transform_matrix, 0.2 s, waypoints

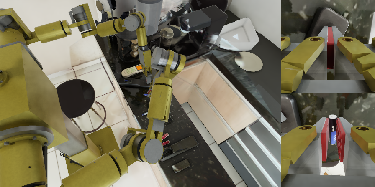R 513 -57 62, -12 31 -94, -49 -84 -21, 9. L 559 44 31, -2 -41 -91, -5 -91 41, 0. Camera 269 -454 811, 23 48 -85, 90 -43 0
right matrix: 0.862 -0.493 -0.118 0.513 -0.440 -0.843 0.308 -0.057 -0.252 -0.214 -0.944 0.062; gripper: 0.009
left matrix: 0.998 -0.053 -0.020 0.559 -0.056 -0.910 -0.410 0.044 0.004 0.410 -0.912 0.031; gripper: 0.000

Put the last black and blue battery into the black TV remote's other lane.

right matrix: 0.893 -0.448 -0.041 0.491 -0.411 -0.850 0.330 -0.001 -0.183 -0.278 -0.943 0.062; gripper: 0.000
left matrix: 0.998 -0.053 -0.026 0.558 -0.059 -0.913 -0.405 0.046 -0.003 0.406 -0.914 0.029
